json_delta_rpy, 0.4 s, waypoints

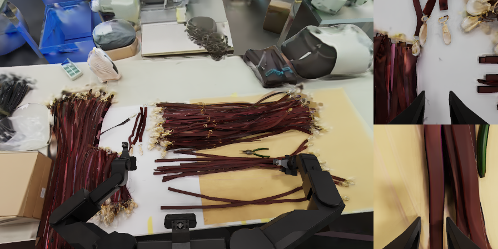R 410 -546 27, 18 22 -96, 97 -19 14, 29. L 434 274 136, 43 0 -90, 0 -100 0, 27. Camera 20 -29 1245, 49 0 -87, -3 -100 -2

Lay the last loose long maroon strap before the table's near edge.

{"right": {"position": {"x": 1.7, "y": -0.2, "z": 0.4}, "rotation": {"roll": 0.0, "pitch": -0.4, "yaw": 0.0}, "grip": 0.00}, "left": {"position": {"x": 0.1, "y": -0.2, "z": -0.1}, "grip": 0.28}}
